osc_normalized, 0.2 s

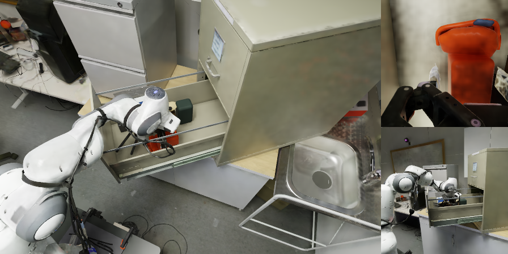R 589 -120 187, 2 5 -100, 75 66 5, 80. Camera 149 -455 1115, 52 21 -83, 40 -92 2

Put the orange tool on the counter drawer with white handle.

[0.000, 0.000, 0.000, 0.000, 0.000, 0.000, -0.81]
